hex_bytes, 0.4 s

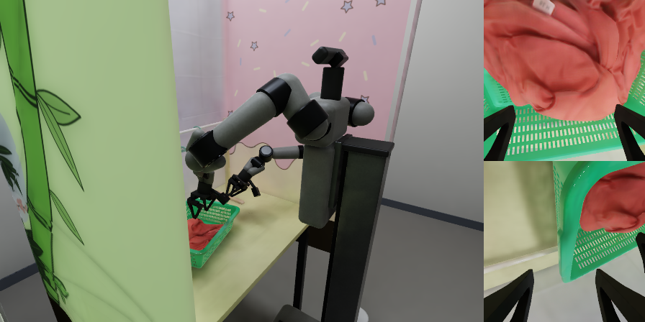R -55 561 1086, -62 76 -17, -34 -46 -82, 54. L -169 567 941, -19 98 -10, -37 -16 -92, 89. Camera 703, 0 34 94, 100 0 0

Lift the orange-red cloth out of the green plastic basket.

80080080080080080062D7EF7F69278017F67F7007
